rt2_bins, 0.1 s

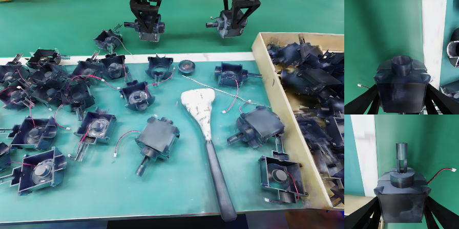R 684 -151 74, 1 0 -100, 99 14 1, 59. L 670 87 69, 0 2 -100, -99 12 0, 59. Base. Camera 219 27 316, 51 -1 -86, 0 -100 0

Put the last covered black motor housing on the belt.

0 128 128 125 128 129 128 209 127 128 125 128 129 128 209 128 128 128
